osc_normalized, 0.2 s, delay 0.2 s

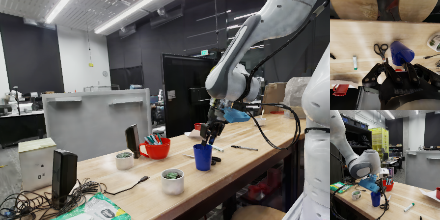R 399 -67 104, 32 10 -94, 0 99 11, 48. Camera -51 525 331, 78 -62 -10, -63 -77 -5

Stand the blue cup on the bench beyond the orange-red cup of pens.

[-0.003, 0.000, -0.008, 0.004, 0.003, 0.005, 0.82]
